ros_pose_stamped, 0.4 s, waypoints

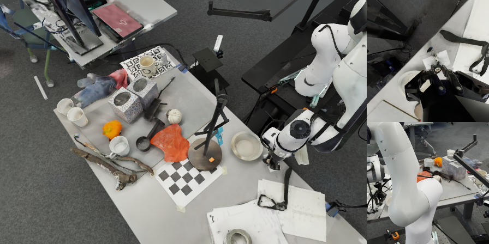R 489 119 60, -1 1 -100, 74 67 0, 32. Camera 1023 101 1128, -31 -34 -89, -73 68 0
pose: {position: {x: 0.4891, y: 0.1190, z: 0.0595}, orientation: {x: -0.405, y: -0.914, z: -0.002, w: 0.005}}
gripper: {position: 0.0315}

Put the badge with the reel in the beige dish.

pose: {position: {x: 0.4979, y: 0.0406, z: 0.1036}, orientation: {x: -0.401, y: -0.914, z: 0.054, w: 0.025}}
gripper: {position: 0.0000}
